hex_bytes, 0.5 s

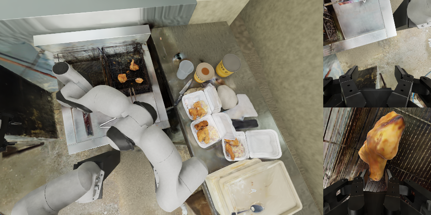R -409 961 335, -12 99 4, 78 7 62, 34. L -495 639 27, 1 100 0, 1 0 -100, 66. Camera 965, 15 96 23, 99 -15 0

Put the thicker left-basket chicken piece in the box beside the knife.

7899187C47918038C099080080080080080080037F
